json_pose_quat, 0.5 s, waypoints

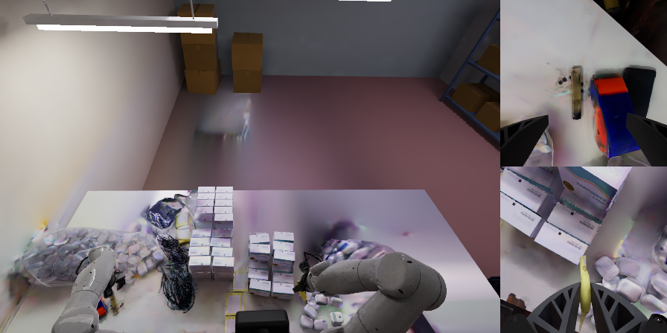R 286 -222 225, 24 10 -97, 40 -92 0, 9. L 298 644 156, -15 23 -96, -51 81 27, 89. Camera -68 49 1320, 70 -4 -71, -3 -100 3
{"right": {"position": [0.286, -0.222, 0.225], "rotation": [0.024, -0.971, -0.201, -0.127], "gripper": 0.009}, "left": {"position": [0.298, 0.644, 0.156], "rotation": [0.039, 0.275, -0.951, -0.133], "gripper": 0.089}}

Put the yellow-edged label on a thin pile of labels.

{"right": {"position": [0.323, -0.024, 0.245], "rotation": [0.058, -0.878, -0.462, -0.113], "gripper": 0.007}, "left": {"rotation": [0.039, 0.275, -0.951, -0.134], "gripper": 0.090}}
